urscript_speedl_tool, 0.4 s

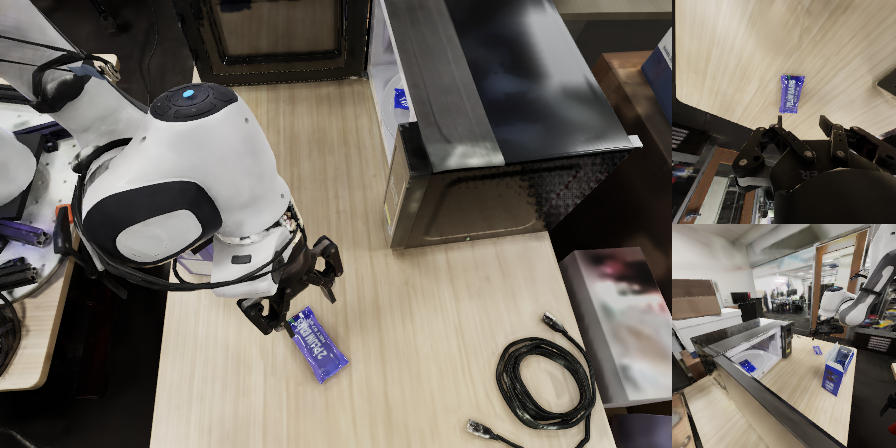R -37 592 161, 24 93 -27, 76 -1 65, 68. Camera 705, 0 89 45, 100 0 0

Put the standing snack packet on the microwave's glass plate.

speedl(in_tool([-0.005, -0.018, 0.031, 0.04, 0.03, 0.04]), a=5)
rq_move(56)
